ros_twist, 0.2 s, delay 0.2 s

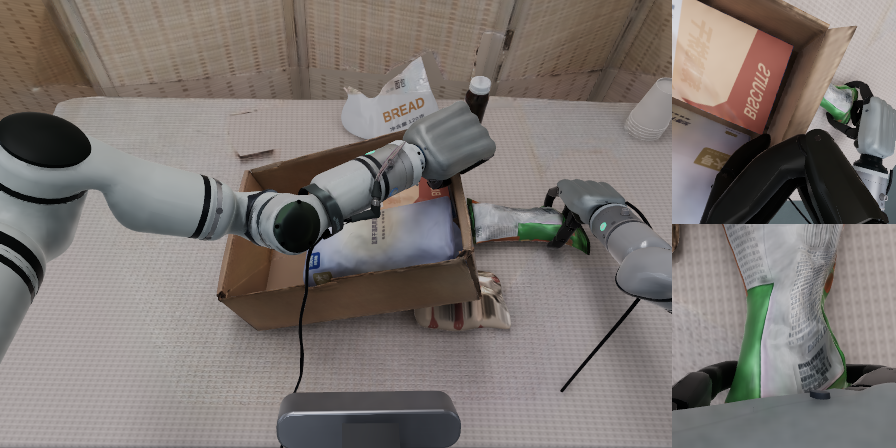R 504 -330 27, 1 37 -93, 99 -12 -4, 66, tips -5 95 126, -15 147 141, -19 80 84, -35 83 78, -48 85 62. L 473 -133 204, 3 -34 -94, 40 -86 32, 14, tips 24 98 112, 48 111 132, 34 80 72, 52 83 65, 65 78 56. Camera 12 11 713, 59 4 -81, 3 -100 -3

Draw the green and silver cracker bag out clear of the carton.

right_twist: {linear: {x: 0.000, y: -0.083, z: -0.001}, angular: {x: 0.00, y: 0.01, z: -0.05}}
right_gripper: {position: 0.020}
right_thumb: {thumb_x: 0.000, thumb_y: 0.000, thumb_z: 0.000}
right_index: {index_x: 0.000, index_y: 0.000, index_z: 0.000}
right_middle: {middle_x: 0.000, middle_y: 0.000, middle_z: 0.000}
right_ring: {ring_x: 0.000, ring_y: 0.000, ring_z: 0.000}
right_little: {little_x: 0.000, little_y: 0.000, little_z: 0.000}
left_twist: {linear: {x: 0.000, y: 0.000, z: 0.000}, angular: {x: 0.00, y: 0.00, z: 0.00}}
left_gripper: {position: 0.000}
left_thumb: {thumb_x: 0.000, thumb_y: 0.000, thumb_z: 0.000}
left_index: {index_x: 0.000, index_y: 0.000, index_z: 0.000}
left_middle: {middle_x: 0.000, middle_y: 0.000, middle_z: 0.000}
left_ring: {ring_x: 0.000, ring_y: 0.000, ring_z: 0.000}
left_little: {little_x: 0.000, little_y: 0.000, little_z: 0.000}
